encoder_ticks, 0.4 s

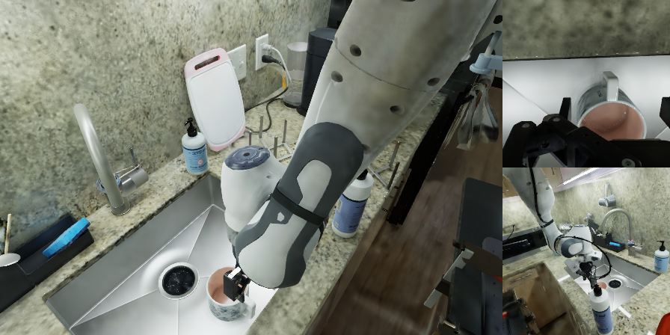R joints 12 51 -2 -115 12 162 8, 537 91 156, -7 3 -100, 17 98 2, 87. Camera 369 401 795, 37 -66 -65, -87 -49 0
2186,2625,2025,743,2185,3894,2140,87

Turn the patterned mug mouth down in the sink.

2205,2666,2014,797,2184,3854,2170,87
